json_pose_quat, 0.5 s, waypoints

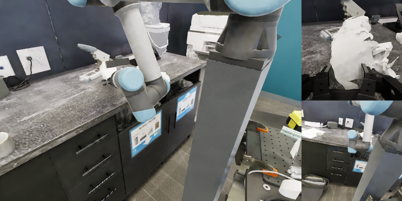R 486 113 101, 85 -35 -39, -37 -93 2, 43. Camera -123 526 422, 57 -63 -52, -74 -67 0
{"arm": {"position": [0.486, 0.113, 0.101], "rotation": [0.112, 0.820, -0.152, 0.540], "gripper": 0.043}}

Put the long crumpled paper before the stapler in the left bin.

{"arm": {"position": [0.479, 0.117, 0.111], "rotation": [0.119, 0.821, -0.163, 0.533], "gripper": 0.003}}
